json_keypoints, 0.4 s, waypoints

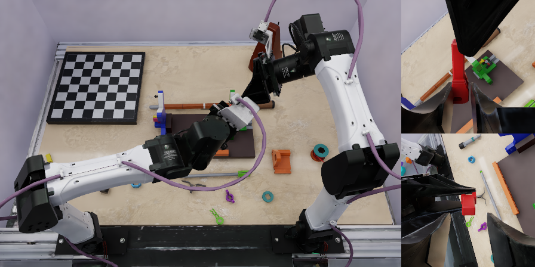R 280 -112 316, 0 90 -43, 77 -27 -58, 46. L 257 -67 272, 84 -46 -29, -54 -76 -37, 20. Camera -165 -13 957, 48 1 -88, 0 -100 -1
{"right": {"points": [280.9, -220.5, 367.2, 255.1, -103.1, 334.8, 305.7, -121.2, 296.3]}, "left": {"points": [155.8, -12.2, 306.4, 246.1, -82.2, 264.6, 267.4, -52.2, 279.1]}}

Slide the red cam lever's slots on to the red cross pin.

{"right": {"points": [277.2, -206.0, 360.2, 253.0, -88.6, 326.6, 303.9, -107.7, 288.6]}, "left": {"points": [156.1, -12.6, 306.4, 249.9, -77.7, 267.2, 264.4, -57.1, 277.0]}}
